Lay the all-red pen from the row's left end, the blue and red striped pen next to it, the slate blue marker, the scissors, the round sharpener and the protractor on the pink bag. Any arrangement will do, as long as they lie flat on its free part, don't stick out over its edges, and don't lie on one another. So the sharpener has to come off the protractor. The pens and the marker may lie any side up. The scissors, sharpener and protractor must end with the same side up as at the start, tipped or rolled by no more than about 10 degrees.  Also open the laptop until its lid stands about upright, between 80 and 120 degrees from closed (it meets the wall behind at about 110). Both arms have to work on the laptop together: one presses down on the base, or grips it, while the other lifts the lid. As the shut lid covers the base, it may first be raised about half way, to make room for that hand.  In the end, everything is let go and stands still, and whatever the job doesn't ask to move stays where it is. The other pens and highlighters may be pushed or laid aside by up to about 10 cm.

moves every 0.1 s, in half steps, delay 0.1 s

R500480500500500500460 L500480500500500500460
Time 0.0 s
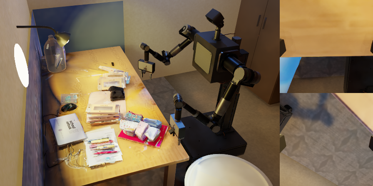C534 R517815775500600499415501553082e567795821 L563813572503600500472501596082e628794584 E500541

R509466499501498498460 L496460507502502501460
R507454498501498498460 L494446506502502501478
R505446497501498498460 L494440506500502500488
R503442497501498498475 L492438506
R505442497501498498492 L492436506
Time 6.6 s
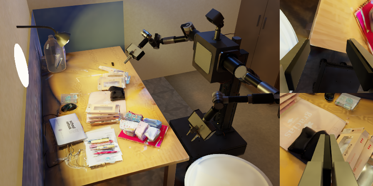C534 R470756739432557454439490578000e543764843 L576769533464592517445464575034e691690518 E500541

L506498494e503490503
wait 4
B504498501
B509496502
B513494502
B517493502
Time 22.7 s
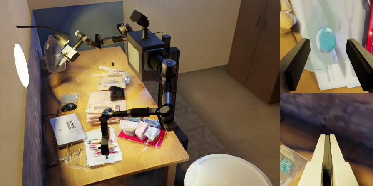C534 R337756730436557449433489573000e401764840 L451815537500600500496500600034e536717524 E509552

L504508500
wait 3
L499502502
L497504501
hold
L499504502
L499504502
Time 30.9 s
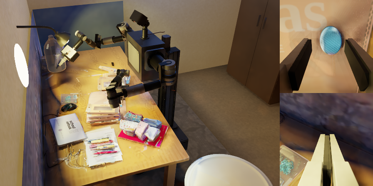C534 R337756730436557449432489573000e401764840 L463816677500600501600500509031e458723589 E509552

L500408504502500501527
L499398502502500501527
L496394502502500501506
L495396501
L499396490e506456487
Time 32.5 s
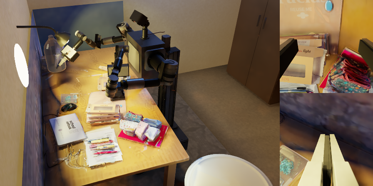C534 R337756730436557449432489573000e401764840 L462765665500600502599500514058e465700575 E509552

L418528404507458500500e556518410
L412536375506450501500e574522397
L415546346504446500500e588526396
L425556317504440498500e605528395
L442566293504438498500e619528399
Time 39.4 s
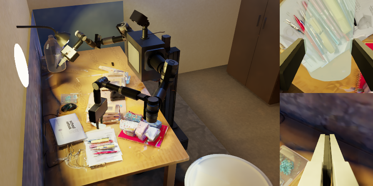C534 R337756729436557449432489573000e400764840 L437778572498600498542503591042e515703531 E509552

L463500728498566499490e346488589
L489504734498568499490e353492605
L515508734499568497490e366496618
L541510723499564497490e380500626
L559510701501560498490e401504625
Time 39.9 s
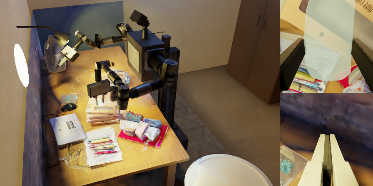C534 R337756730436557449432489573000e401764840 L433779633498600498587503549042e478701556 E509552

L567508671502554497490e424504615
L566506635502542497490e443504599
L555506598501532498490e462506575
L534504556501520498490e479504546
L514502520500506500490e492500516
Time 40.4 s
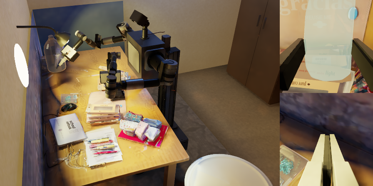C534 R337756730436557449433489573000e401764840 L449780671500600500599500510042e460702582 E509552

L502500504
hold
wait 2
L496524500e498514499
L486582501500498500490e497550501
L488644500e495586504
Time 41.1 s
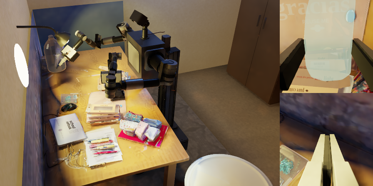C534 R337756730436557449433489573000e401764840 L449785672499600500600501509042e459705584 E509552

L504676498e499604506
L519666495e505598508
L525612497499502497490e506568506
L517546499e503528502
L504508500
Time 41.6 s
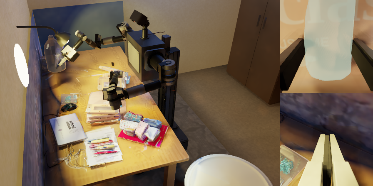C534 R337756730436557449433489573000e401764840 L450821672500600500600500509042e459726586 E509552

hold
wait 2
L500500500501500498514
L500500500501500498512
L500486500500502500507
L500470500
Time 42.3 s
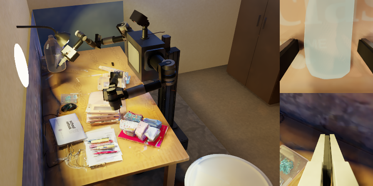C534 R337756730436557449433489573000e401764840 L450820673500600501600500509056e459726586 E509552

L497444501
L497426501
L496408502500500500462e500464493
L497398501500500500462e500460493
L498394503502500501488
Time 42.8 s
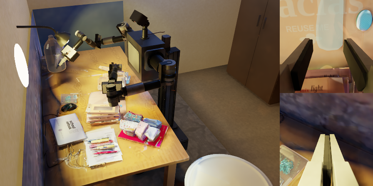C534 R337756730436557449433489573000e401764840 L450802672500600500600500509024e459717584 E509552

L496394502
L501396491
L502396480
L506398466
L511404455
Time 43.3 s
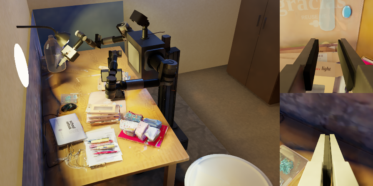C534 R337756730436557449433489573000e401764840 L451772668500600500600500509018e461702581 E509552

L506448474e515486474
L500488496e502508492
hold
hold
hold
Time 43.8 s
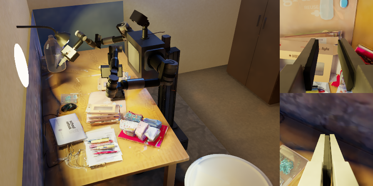C534 R337756730436557449433489573000e401764840 L452765664500600500600500509018e465699573 E509552

L497500493501496498500e505502491
L483508474502486501500e515506472
L469518447503474502500e529512448
L462526416504462500500e545518425
L458536391503452502500e561524410
L461546370503444502500e578528400
L470554347504438500500e598530395
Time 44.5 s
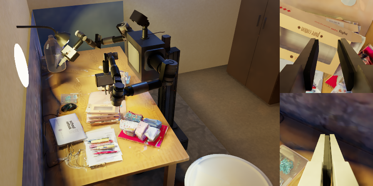C534 R337756730436557449433489573000e401764840 L442771643497600503591501541018e476703558 E509552

L485562330503434499500e614532396
L504568321501430498500e627534404
L526574320502430497500e639534415
L547576323500432496500e646532427
L565574332500434496500e649528442
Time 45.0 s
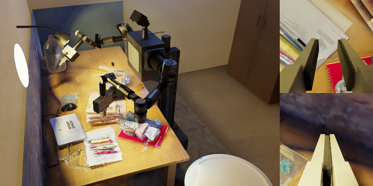C534 R337756730436557449433489573000e401764840 L442789598496600503548500588018e507711534 E509552

L579570349500438496500e644522458
L587566366499444495500e636518472
L586556391499452495500e617514484
L579544414500460496500e600508492
L561532441499472497500e574506497
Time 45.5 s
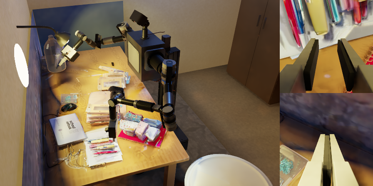C534 R337756730436557449433489573000e401764840 L462806562499600500498500600018e541716524 E509552

L536518468498484499500e539504500
L514506488e516500500
L504502498
hold
hold
